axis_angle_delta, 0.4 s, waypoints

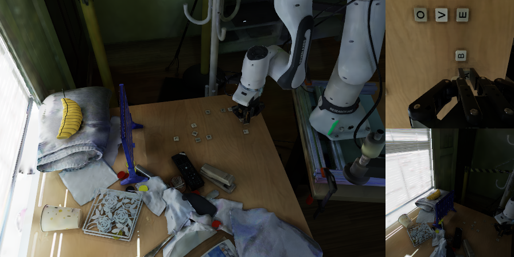R 314 -20 29, -2 -3 -100, -97 -23 2, 17. Camera 483 876 1020, 4 -65 -76, -100 -6 0

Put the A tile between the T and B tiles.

position: 0.6 0.5 -1.3; rotation: 0.79 -0.44 -0.42 2.0; gripper: 0.0
